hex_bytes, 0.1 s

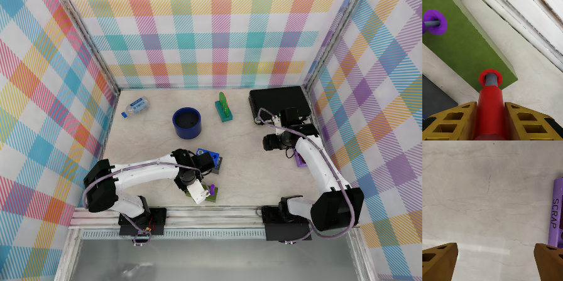R 269 798 443, -4 93 37, 99 -1 13, 69. L -98 864 283, -2 100 4, -79 1 -61, 24. Camera 967, -1 87 50, 100 1 0

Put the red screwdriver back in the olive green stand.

800800800800800800405802801824800800800DC7
